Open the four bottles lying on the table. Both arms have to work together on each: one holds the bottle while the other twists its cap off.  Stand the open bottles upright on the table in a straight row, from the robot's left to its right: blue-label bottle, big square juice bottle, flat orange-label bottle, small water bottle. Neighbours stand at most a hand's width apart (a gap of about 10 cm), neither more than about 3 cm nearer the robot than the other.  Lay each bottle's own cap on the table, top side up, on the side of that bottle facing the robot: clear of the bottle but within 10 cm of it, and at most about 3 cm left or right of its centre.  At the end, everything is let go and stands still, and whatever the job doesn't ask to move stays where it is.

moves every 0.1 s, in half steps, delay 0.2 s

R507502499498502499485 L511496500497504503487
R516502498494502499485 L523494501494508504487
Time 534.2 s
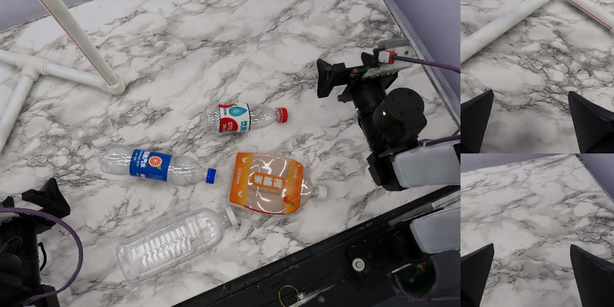C576 R557671343477511597597508522089 L404678276465527590590482541089

R531504494487506499489 L554484506486518511490
R547502492486508498500 L580470511481528518500
R542500490485506500500 L609460515473542527500
R531508489485504500500 L621464513464548532500
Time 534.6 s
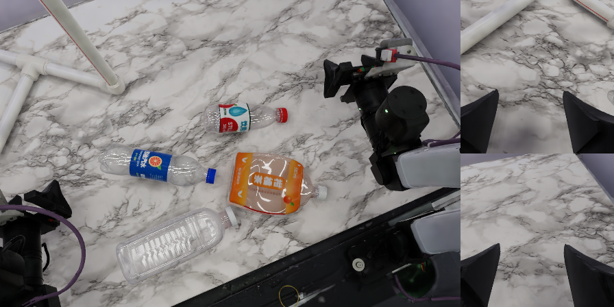C576 R561671343480515597598508519075 L411677277471530591593485534077

R513518490485500500500 L623468518458552536500
R503516493489498500500 L624470521456556540500
R500510496 L620478519453558543500
R500498500 L617482518450560546500
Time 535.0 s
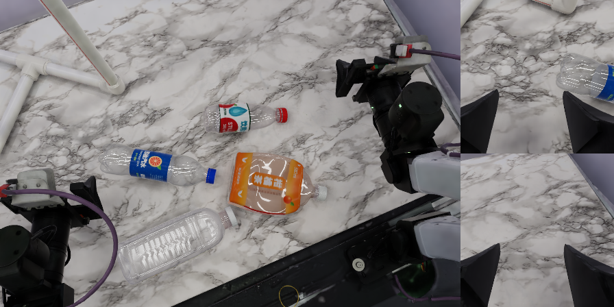C576 R565672341482521596598508516075 L432669282492539592600502507077

R501494503 L612482524449560548500
R501492503 L606484531446560549500
R501490503 L601496533445558550500
R498490504 L598502531445558550500
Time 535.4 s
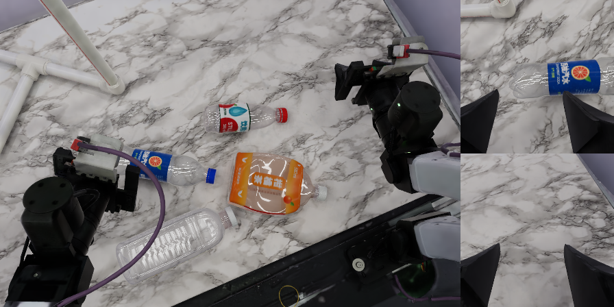C576 R565674341482523596598508516075 L453663290511556582594520474077

R498492504 L595504528449560552500
R499494502 L595504526453562554500
R499496502 L596506524461566555500
R501496503 L598508521465568557500
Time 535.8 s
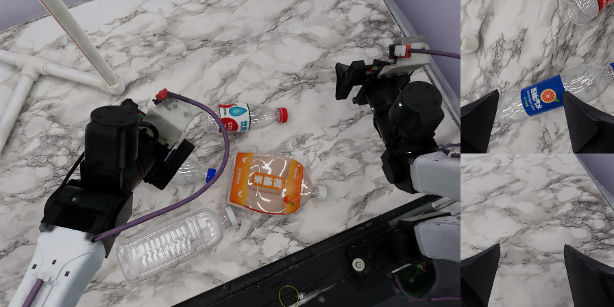C576 R565673341482522596598508517075 L472663299518576562576529442077

L597514518471568557500
L595514517475570557500
L583514514479566554500
L572512514480560550500
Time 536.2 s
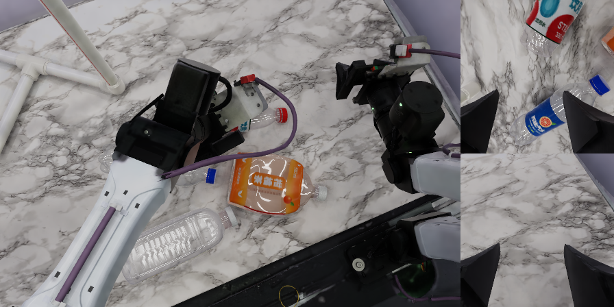C576 R565673341482522596598509516075 L492665306517587546545535418077

L546518509484548543500
L524526504485536535500
L494532493486524527500
L483530495490514518500
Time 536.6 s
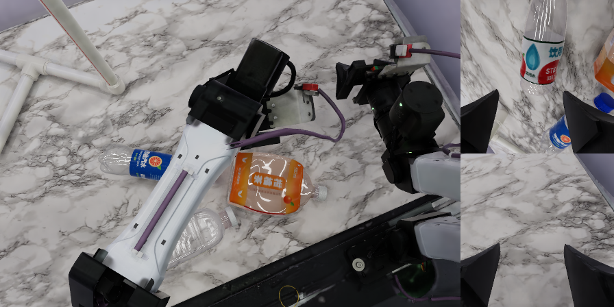C576 R565673341482522596598509516075 L505669311512592538516536408077

L483516495495508511500
L488504497497506507500
L492504494498504506500
L493500497
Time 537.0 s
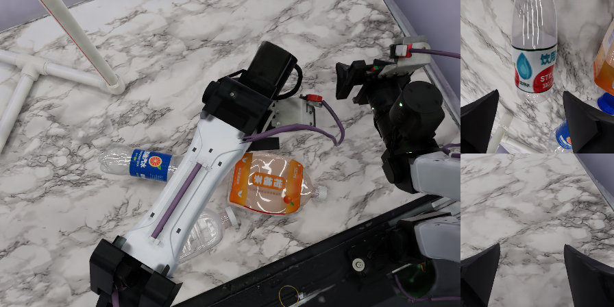C576 R565673341482522596598509517075 L505673311509594534509533406077

L493500497
L493500497
L493500495
L493500495
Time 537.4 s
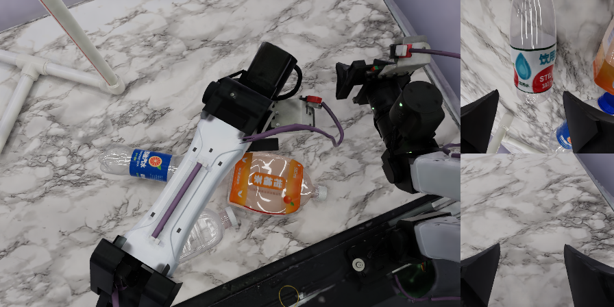C576 R565673341482522596598509517075 L504673311509594534508533406077

L495500496
L495500496
L497498497
hold
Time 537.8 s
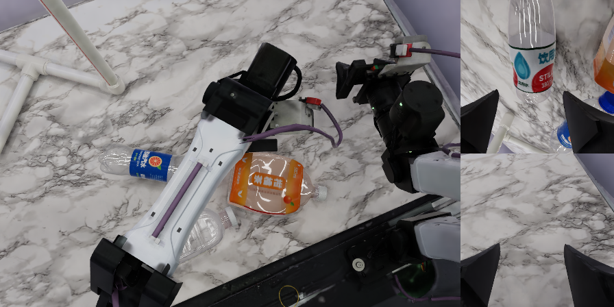C576 R565672341482522596598509517075 L504673310508594533507533406077

hold
L500496500
L500496500
L500496500
L500496500
L502496501
L500496500
L500496500
L502496501
L502496501
L501496503
L502496501
L502496501
L498504506502498501500
L493514506502496501500
L487538514502494501500
L482562523500494500500
L482564531503494499500
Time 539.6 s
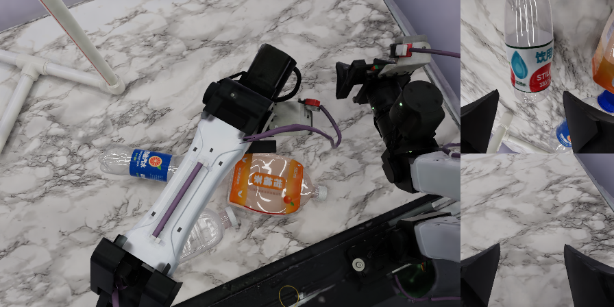C576 R565672341482522596598509517075 L503676309506595532506532405077

L484562537506494496500
L491558531505496498500
L497558523
L503544519
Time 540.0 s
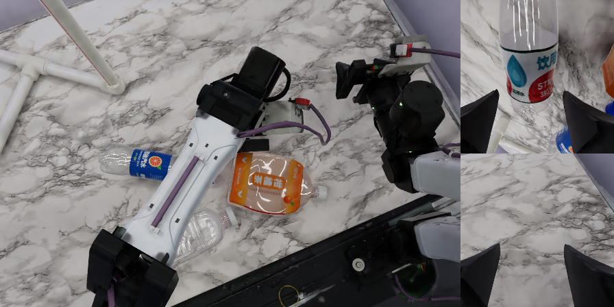C576 R565672341482522596598509517075 L500681312505594533509532406077

L503538514
L500538511
L499538506
L498538506
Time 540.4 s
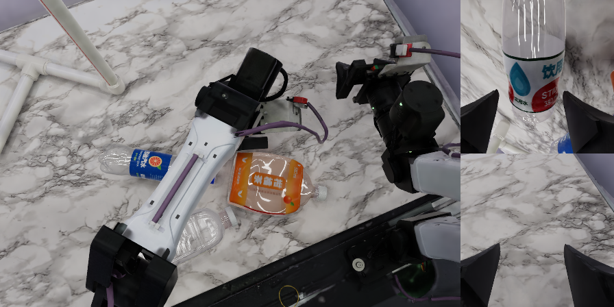C576 R565672341482522596598509517075 L500682314507593535510534407077

L498538506
L497536503
L497524503
L497508503500500500460
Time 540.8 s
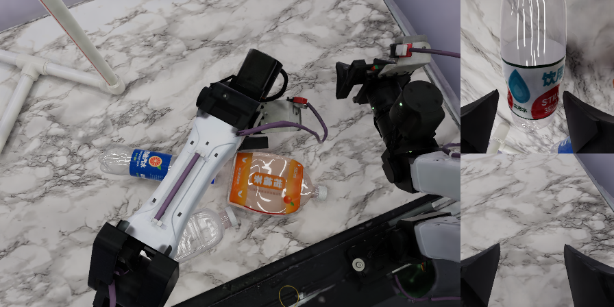C576 R565672341482522596598509517075 L500686314506594534510533406077

L500496504501500498460
L501492503503502499460
L502492501500502500460
L502492501500502500460
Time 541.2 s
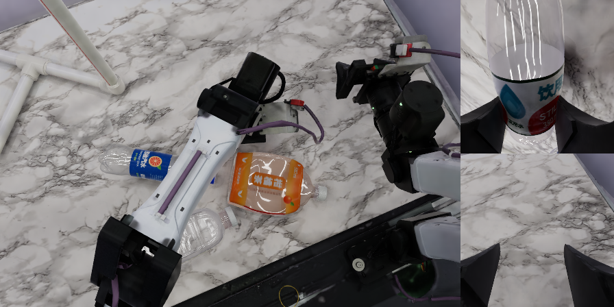C576 R565672341482522596598509517075 L500688314505594533510533406049

L503492499500500500460
R496498500498500506500 L503492499
R494494499493498510500 L503492499
R487486499483498525500 L503492499
R481480494472496540500 L503492499
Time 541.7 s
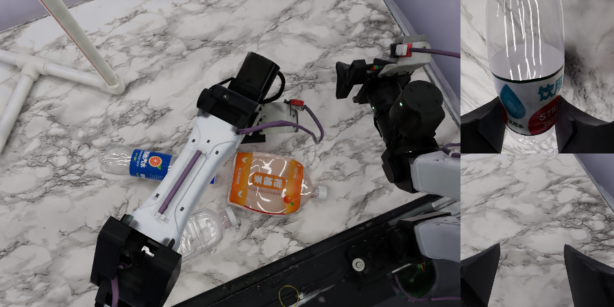C576 R565672342482522596598510517075 L500688314505594533510533406049

R472476488453494558500 L502480501
R463486480437492571500 L502472501
R456498470417492580500 L502446501503500497490
R448508458404492585500 L501428503506500496490
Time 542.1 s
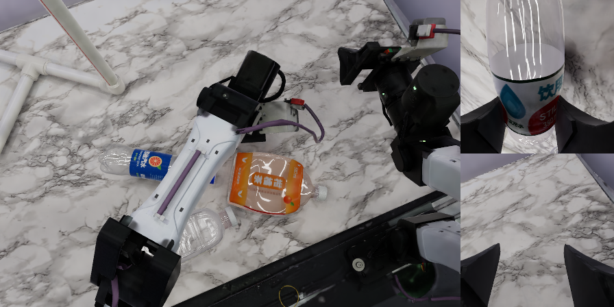C576 R563661345476522594593532517075 L500685315506594534510533406049

R445512450394492585500 L504432511516498487490
R444506443390494583500 L509430526531498479490
R444500439383496578500 L514430543547496466490
R444498434380498575500 L520420563565494456490
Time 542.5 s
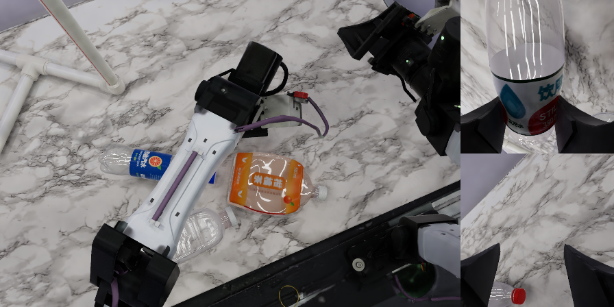C576 R557653345460540583573568502075 L500680315507593537510536407049

R445490430378500571500 L531404585579494445490
R449480428377500569500 L539394596588496438490
R453470427375502566500 L543384597592498433490
R456460426374504563500 L543374593596502430490
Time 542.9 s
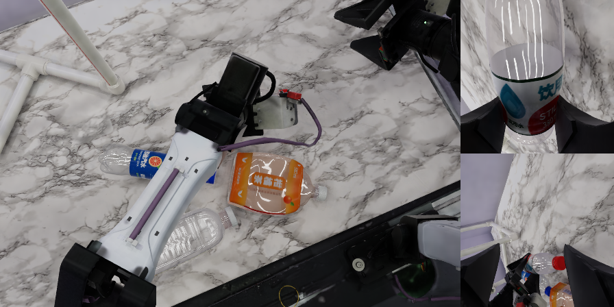C576 R551647343444556560548582468075 L500675319519580557519554418049

R455456424376506560500 L541368586595504432490
R455450424377506558500 L537360579597506433490
R449460428386506551500 L534360567590506439490
R445468435395506546500 L529364554583506444490
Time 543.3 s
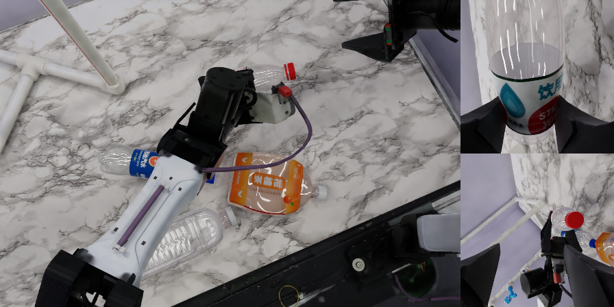C576 R545638339429561534526568432075 L502670329534550579534572440049

R438498447420504533500 L523386536565506456490
R431518459442502523500 L516420522549506467490
R436524468461500514500 L509458508529504478490
R450530474471500511500 L504482502518504484490
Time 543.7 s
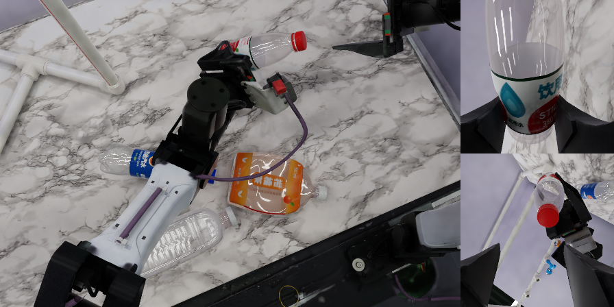C576 R539635335420558518514546412075 L506655335542515589548580464049

R472522479477502508500 L501492498510504487490
R485516480482500507500 L500496496507502490490
R488512477482498505500 L500502496506502492490
R488512473482496505500 L498504495504502491490
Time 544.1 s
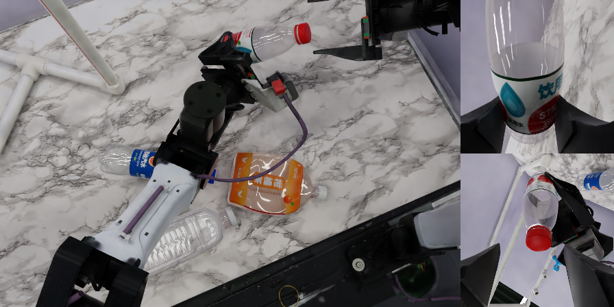C576 R534637335419556516512542410075 L506652336543509590550580468049

R489512471481496505500 L500502496505502493490
R489512471481496505500 L501498498504502495490
R490512474483496504500 L500492500504500495490
R492512477486498503500 L500490500
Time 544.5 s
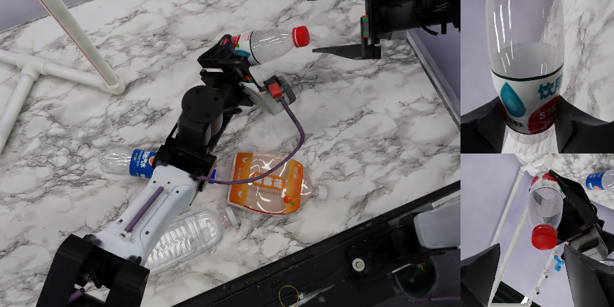C576 R533637335418556515512541410075 L506654335544507589552579468049

R496506485490500502500 L500494500
R500502491
R501498498
R500496500
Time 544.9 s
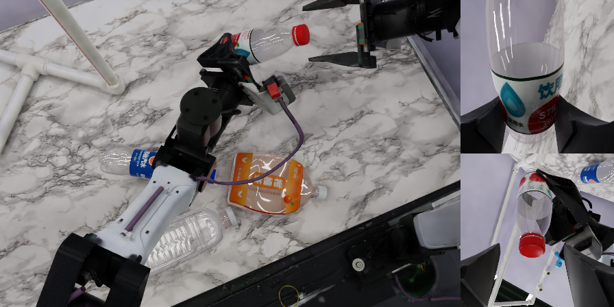C576 R532639332417556510512535407075 L506652336544505589554579469049

R502496501
R502496501
R502496501
hold
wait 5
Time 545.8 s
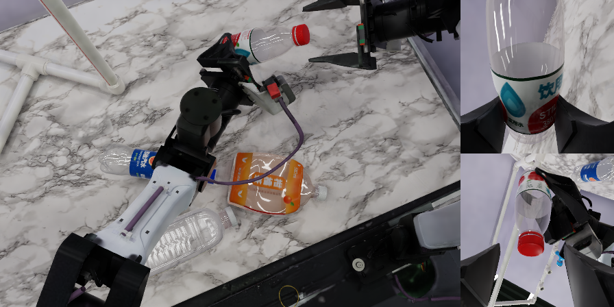C576 R532638332417555511512535407075 L506653336544505589554579469049

hold
hold
hold
hold
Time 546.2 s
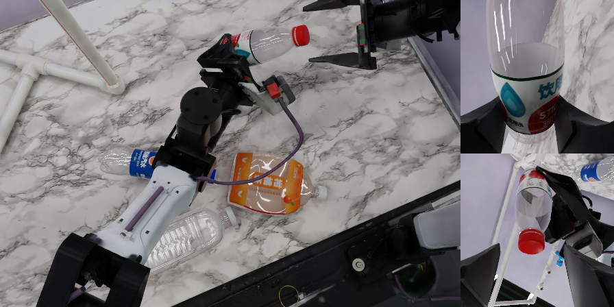C576 R532638332417555511512535407075 L506653336544506589553579468049

hold
R497502501500498496482
R496502500499498493482
R493502501500498491487
R492500503498498488500
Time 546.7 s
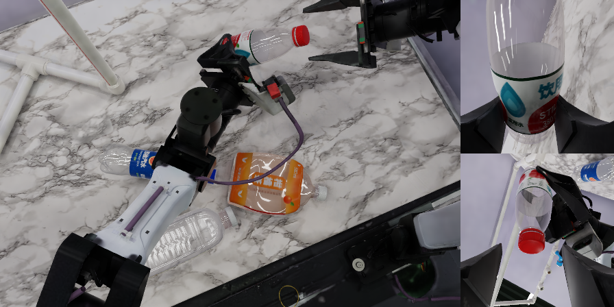C576 R532638332417555510512535407058 L506653335544506589553579468049

R492500503500498489500
R496500505500500491500
R498506506499500493500
R499506506499500493500
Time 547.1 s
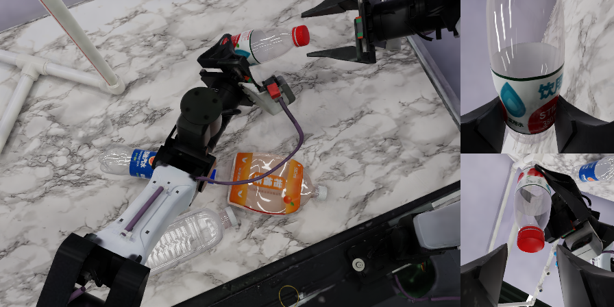C576 R531638331418557510513535407057 L506653335544506589553579468049

R498506506499500493500
R498506506
R498508504499500497460
R501508503498500499460
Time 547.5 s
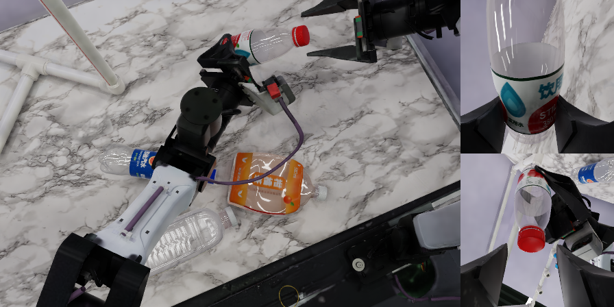C576 R531637331420559510514535407057 L506653335544506589553579468049

R501506503498500499460
R501504503498500499471
R501502503500500500471
R502500501500500500471 L500494500
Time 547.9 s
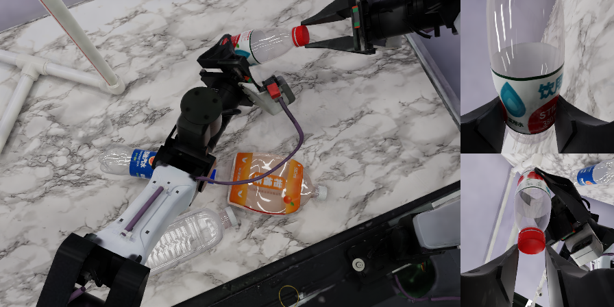C576 R531638332420559509514534407031 L506654335544506589553578468049

L502494501503500499523
L499494502503500499523
L500494500503500499522
L500496500
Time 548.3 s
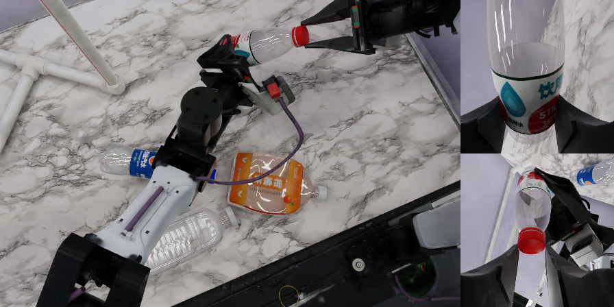C576 R531639332420560509514534407031 L506654335544507589553578468068

L500496500
hold
hold
L503498499497498503500
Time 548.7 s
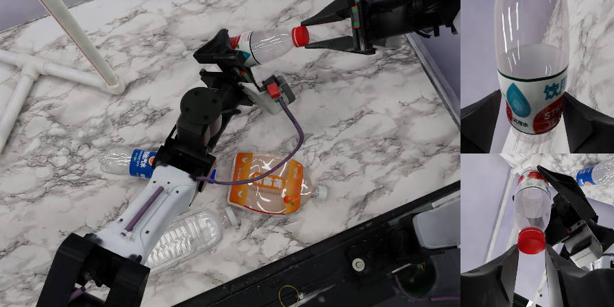C576 R531639332420560509514533407031 L506653336544505590553579469071

L505496498495494502500
L511490494487484505500
L517482492480472506500
L523472488477470508500
L523460486479468504500
L509464489483472504500
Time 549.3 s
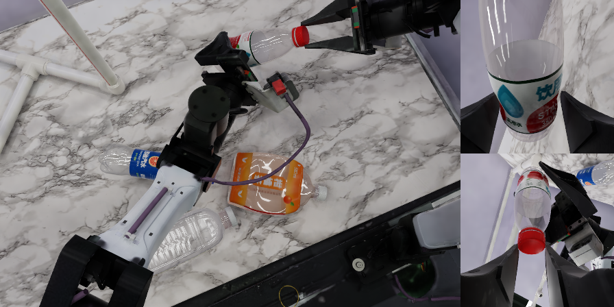C576 R531639332420560509515534407031 L508654335537513592553579468071

L494478493486476503500
L487490494488482502500
L489494495491488500500
L497486497494492499500
